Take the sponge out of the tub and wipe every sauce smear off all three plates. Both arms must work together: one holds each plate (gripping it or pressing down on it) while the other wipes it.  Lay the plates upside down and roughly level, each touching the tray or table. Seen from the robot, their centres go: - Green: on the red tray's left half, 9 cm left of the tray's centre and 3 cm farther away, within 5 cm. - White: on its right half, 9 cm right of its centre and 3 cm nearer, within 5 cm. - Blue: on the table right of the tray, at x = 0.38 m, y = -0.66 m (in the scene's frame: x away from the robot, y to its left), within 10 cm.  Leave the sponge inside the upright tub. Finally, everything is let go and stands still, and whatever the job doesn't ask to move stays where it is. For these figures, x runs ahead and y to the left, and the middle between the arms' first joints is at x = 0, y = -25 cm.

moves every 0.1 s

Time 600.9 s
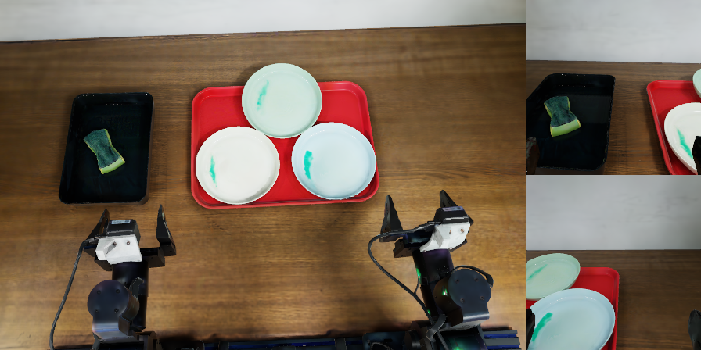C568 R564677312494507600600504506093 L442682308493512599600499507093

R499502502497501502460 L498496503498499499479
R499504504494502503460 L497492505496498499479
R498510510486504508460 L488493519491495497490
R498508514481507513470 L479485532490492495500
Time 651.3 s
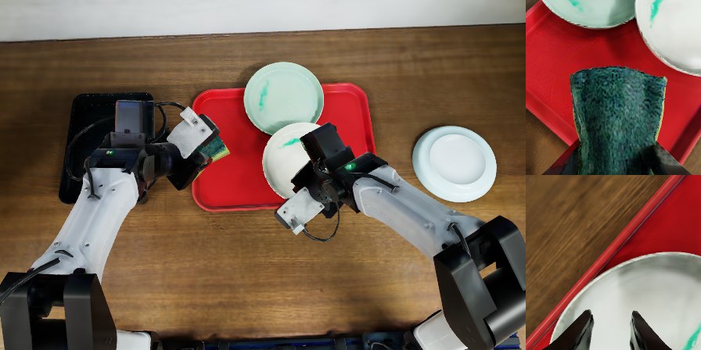C568 R519712324471593522432464564023 L470693338549577541565498424036

R498489508503500502500
R498493507
R498495506
R499497503
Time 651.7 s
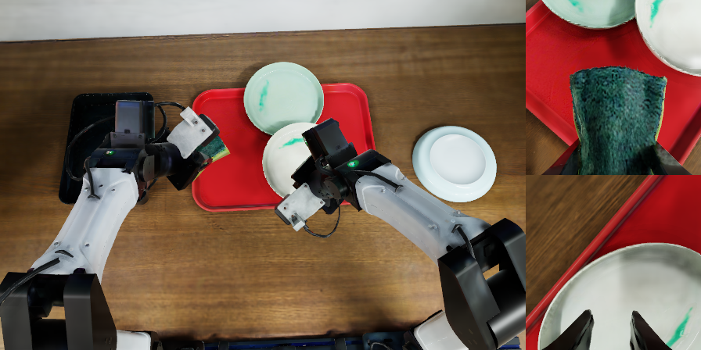C568 R519710326470592524433462563023 L470693338549577541565498424035

hold
hold
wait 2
R500497500498504500500
R500493500497507501500
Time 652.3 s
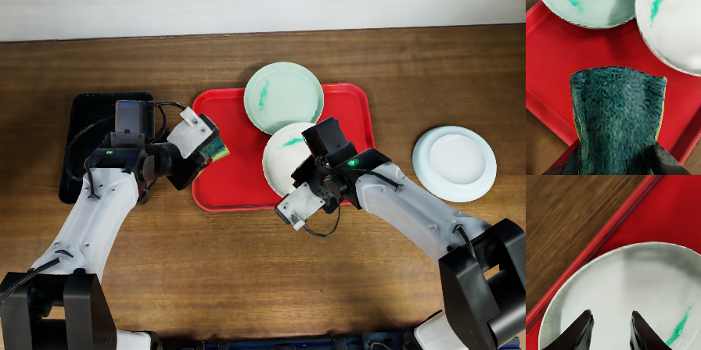C568 R519709326471593524433462564023 L470693338549577541565498424035

R502485505493517503500
R505479509490525504500
R510479518488531505500
R513486524487534506500
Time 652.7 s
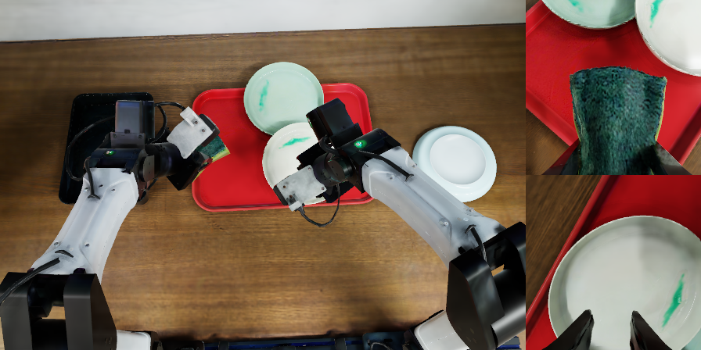C568 R521700330472594522450466580023 L470693338549577541565498424035

R515497526485535506500
R516506524483535506500
R515509524482535506500
R514509525482535506500
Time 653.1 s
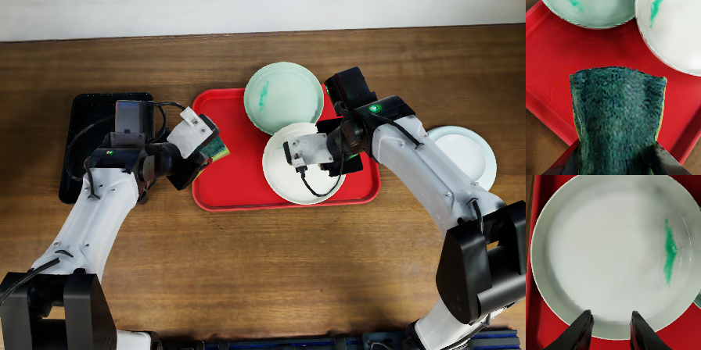C568 R527698339474595518483477596023 L470693338549577541565498424035

R513511525483535506500
R513513525483535506500
R513516525483535506500
R513518526482535506500
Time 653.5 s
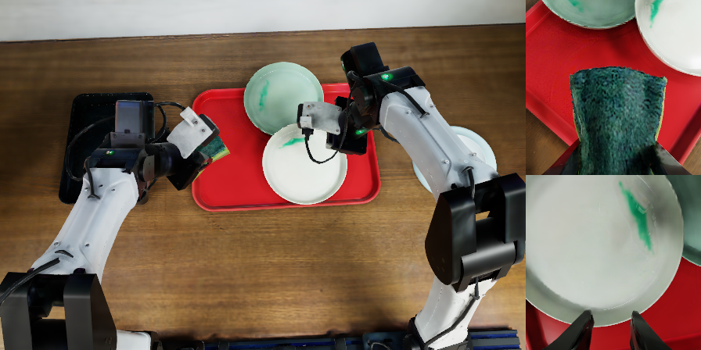C568 R533699348474596512518492598023 L470693338549577541565498424035

R512521524482535506500
R510524524482535506500
R507528521482536506500
R504532520482536506500
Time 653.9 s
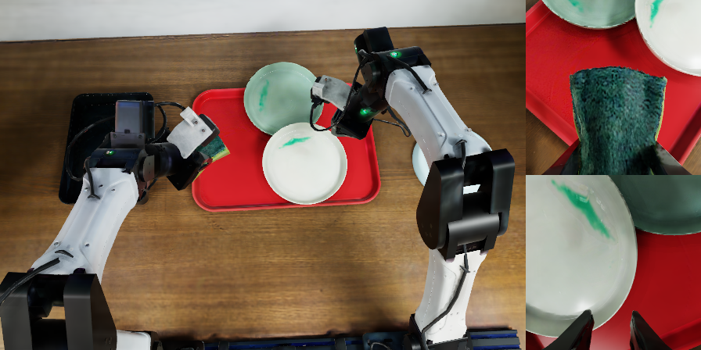C568 R537703357472596508550508586023 L470693338549577541565498424035

R499537514482533506500
R496540509483531506500
R492541504487522504500
R491539503492514502500
